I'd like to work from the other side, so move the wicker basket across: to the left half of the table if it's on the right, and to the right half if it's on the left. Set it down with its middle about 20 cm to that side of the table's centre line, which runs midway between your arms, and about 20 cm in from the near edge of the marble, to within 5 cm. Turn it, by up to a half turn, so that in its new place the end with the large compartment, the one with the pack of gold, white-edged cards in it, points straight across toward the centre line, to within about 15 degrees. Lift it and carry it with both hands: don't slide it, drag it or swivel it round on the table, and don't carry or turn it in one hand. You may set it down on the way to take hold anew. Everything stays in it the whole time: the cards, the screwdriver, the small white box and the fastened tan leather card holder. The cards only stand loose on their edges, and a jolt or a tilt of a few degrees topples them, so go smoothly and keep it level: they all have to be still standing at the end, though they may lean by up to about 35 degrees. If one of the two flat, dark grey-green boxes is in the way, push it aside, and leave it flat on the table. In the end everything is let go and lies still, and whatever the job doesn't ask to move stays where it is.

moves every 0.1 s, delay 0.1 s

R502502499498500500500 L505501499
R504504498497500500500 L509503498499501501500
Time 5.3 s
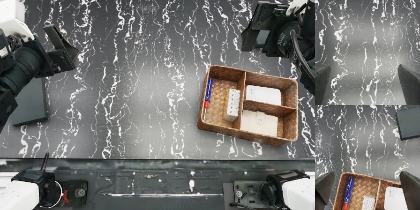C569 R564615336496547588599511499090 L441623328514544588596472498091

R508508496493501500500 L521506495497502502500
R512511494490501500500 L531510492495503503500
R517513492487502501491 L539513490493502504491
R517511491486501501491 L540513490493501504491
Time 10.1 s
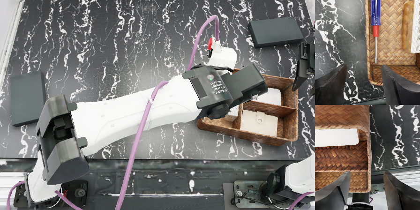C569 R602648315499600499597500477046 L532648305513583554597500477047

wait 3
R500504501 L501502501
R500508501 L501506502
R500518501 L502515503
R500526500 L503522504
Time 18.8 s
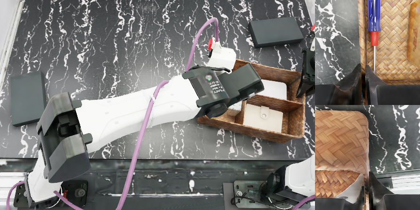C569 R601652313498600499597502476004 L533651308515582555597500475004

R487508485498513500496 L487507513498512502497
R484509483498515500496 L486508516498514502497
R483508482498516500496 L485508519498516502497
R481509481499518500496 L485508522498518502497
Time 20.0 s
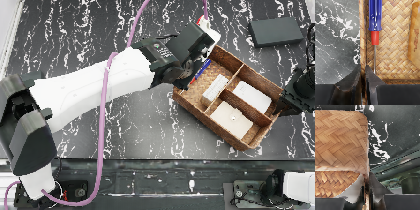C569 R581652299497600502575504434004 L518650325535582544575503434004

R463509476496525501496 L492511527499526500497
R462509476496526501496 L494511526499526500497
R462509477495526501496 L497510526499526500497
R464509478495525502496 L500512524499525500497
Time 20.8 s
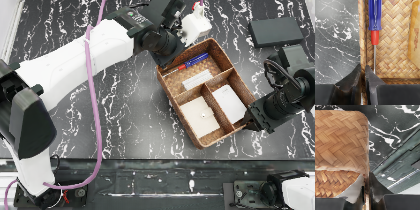C569 R559651290496600507545508411004 L510647338547583529544506411004

R476513484493520500496 L509522516498519498497
R479516486493517500496 L509524515498517498497
R482518488493516500496 L509527515498515498497
R486520490494514500496 L510528514499513498497
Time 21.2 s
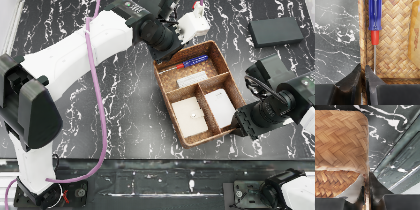C569 R550652286496600505532506405004 L509649341550584521531505405004

R489522492495513500496 L510529514499512497497
R492522494495511499496 L510528513499510497497
R495522496495509499496 L510528514500509497497
R497522497496508499496 L511529512499508496497
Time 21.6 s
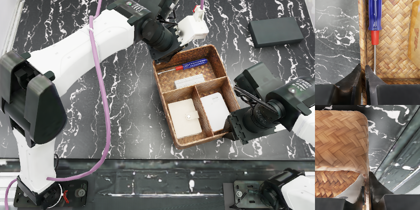C569 R547655285496600504527505404004 L509651341550585518526504404004

R499523498496507499496 L511529512500507496497
R500523497496506499496 L511530511499506496497
R501522497495506498496 L510530510499506496497
R501521496495505498496 L510530509499505496497
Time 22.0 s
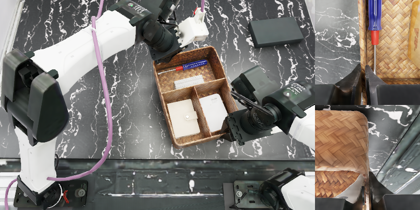C569 R546657285495600505525506403004 L509653342550585517524505403004

R501520496495505498496 L510530509498505496497
R501520496495505498496 L510530508498505496497
R502519496494505498496 L510530509498505496497
R502518496494505498496 L510530508497505496497
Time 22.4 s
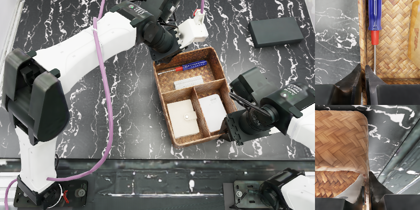C569 R546659285495600505524506403004 L509655343550585517524506403004

R502518495494505498496 L510530508497505496497
R502518493494505498496 L510530507497505496497
R502517493494504498496 L509529507497504496497
R502517493494504498496 L509529507497504496497
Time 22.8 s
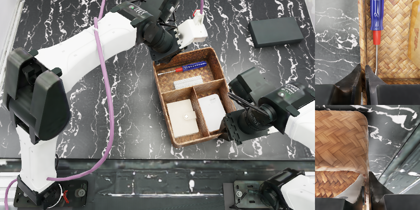C569 R546660286495600505524506403004 L509656343550585517524506403004

R502516493494504498496 L509528506497504496497
R502516493494504498496 L509529506497504496497
R502516493494504498496 L509529506497504496497
R502516493494504498540 L509528507497504496540
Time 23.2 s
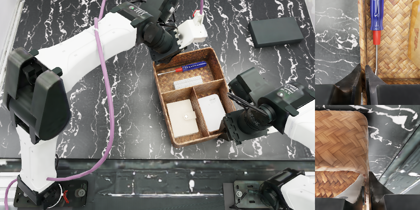C569 R546661286495600505524506403004 L509656343550585517524506403004

R503514493494504498540 L509526506497504496540
R503507493495503498536 L509522505496503495536
R503502492496501499505 L510520502494501495506
R502500493497499499500 L508519499493500496500
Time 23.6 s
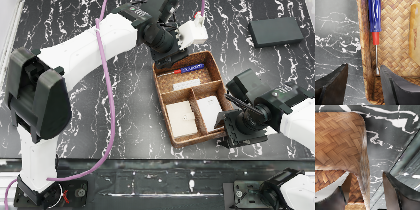C569 R546663286496600503519503402045 L510658345552584518519509402045

R502500493497498499500 L506515498493499496500
R502500493497498499500 L506513499494499496500
R503500493497497499500 L506513499493499496500
R503500493497497499500 L506513499493499496500
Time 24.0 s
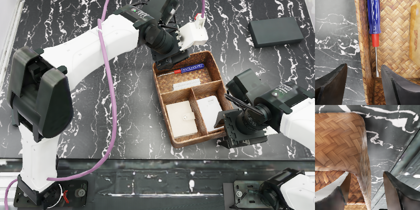C569 R545663286496600503518503402045 L510658345552584517519509402045

R503500493497497499500 L506513498493499496500
R502500493498497499500 L505511499494498497500
R501499494498497499500 L504506500496498497500
R500499496 L503499501498498498500
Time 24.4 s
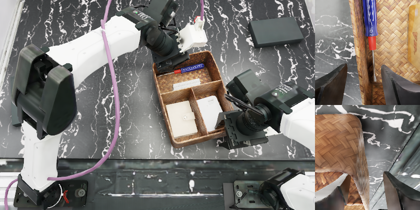C569 R546663285497600501518501402045 L511663344553584512518503402045

R500499498 L503496501
L502496501
hold
R499499501
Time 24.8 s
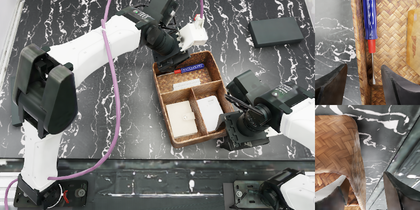C569 R547663284498600500520500402045 L512662345554583513520502402045

R499499502
R499499502
R499499502
R499499502
R499499502
R499499502
R499496502 L498497500
R499493502 L497494500
R499484501 L495486499
R500477500 L493479497
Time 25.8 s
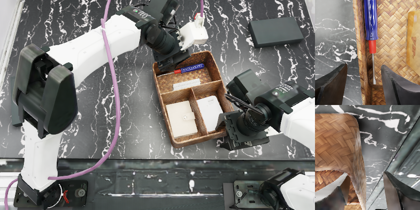C569 R546662285498600500520501402045 L512661345555583513520502402045

R501465499 L488468495
R502457497 L483457494
R503456497499498500500 L479452490499497501500
R505459496498495500500 L476447486499495501500
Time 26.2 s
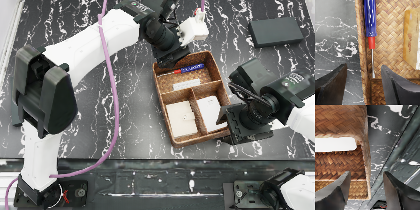C569 R545652287496600502520503402045 L511656345554584512520501402045

R505469497497490499500 L478450479498491501500
R505477500497486499500 L480456475497486502500
R503488505497481499500 L485469471494481504500
R502496510497477500500 L488482468492477506500
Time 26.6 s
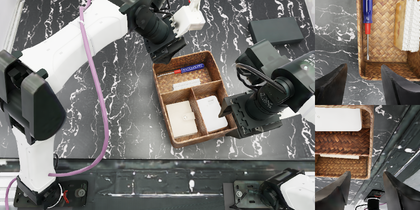C569 R545641288495600502530504405045 L506644341553584514528499404045

R500500513498474501500 L492494463490475507500
R498501516500472502500 L494500459489474508500
R497501517501471503500 L492500460489472508500
R496500520503470504500 L491497463490471508500
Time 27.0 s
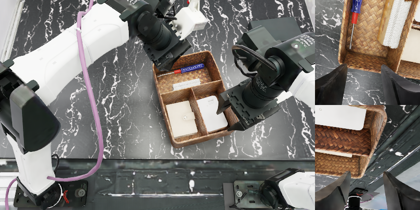C569 R544642292495600496554500416045 L507643331544588517550492414045

R496500522504470505500 L490495465491470507500
R496500523504470505500 L490495465491470507500
R496500523505470505500 L490496464490470508500
R496501524505470505500 L490496463490470508500
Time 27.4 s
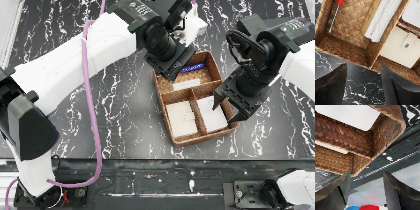C569 R544642296493600495573502431045 L508643323536592518568488428045

R496501524505470505500 L489497463490470508500
R496501524505471505500 L490495464491471508500
R496501525505471505500 L489495464491471508500
R497501524505471505500 L489494464492471508500
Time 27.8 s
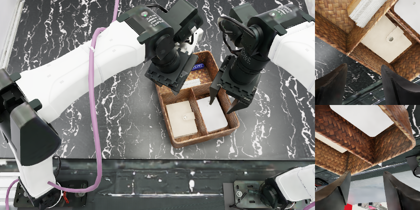C569 R543643302491599494589506454045 L509644313526595515584485448045

R497501524506471505500 L490493465492471508500
R497501524506471505500 L490493465492471508500
R497501524506471506500 L490493466492471508500
R496501524506471506500 L490493466492471508500
